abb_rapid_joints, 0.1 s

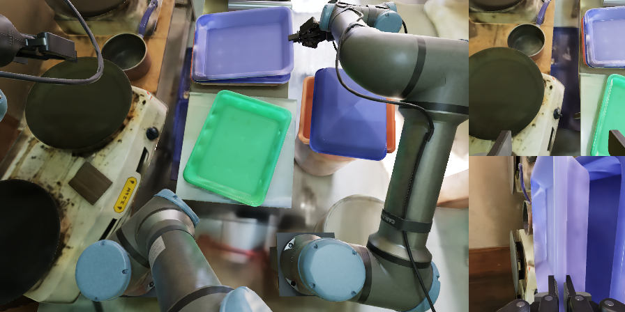R joints -100 -153 -61 -93 160 -38, 738 -241 136, -2 96 -29, 0 -29 -96, 8. L joints -46 -55 -111 -86 73 41, 370 287 529, 44 -2 -90, -1 -100 2, 88. Camera 40 -51 945, 31 2 -95, -1 -100 -2
T_ROB_R: MoveAbsJ [-99.8,-152.6,-61.3,-93.2,159.8,-38.0], vmax, fine, tool0;
T_ROB_R: g_MoveTo 8.4;
T_ROB_L: MoveAbsJ [-46.2,-54.9,-110.8,-86.2,73.0,41.1], vmax, fine, tool0;
T_ROB_L: g_MoveTo 87.6;

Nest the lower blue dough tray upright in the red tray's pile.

T_ROB_R: MoveAbsJ [-100.1,-154.6,-59.4,-96.9,160.8,-41.7], vmax, fine, tool0;
T_ROB_R: g_MoveTo 0.3;
